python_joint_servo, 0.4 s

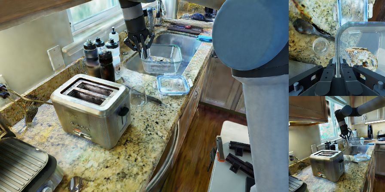R joints -213 -62 63 -83 -101 36, 601 -278 266, -22 -8 -97, -90 -37 23, 6. Camera 279 372 628, 34 -70 -63, -90 -44 0
arm.servo_j([-3.709, -1.082, 1.095, -1.445, -1.757, 0.623])
arm.gripper.move(0.006)

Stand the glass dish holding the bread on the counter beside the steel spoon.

arm.servo_j([-3.692, -1.100, 1.092, -1.430, -1.755, 0.636])
arm.gripper.move(0.000)
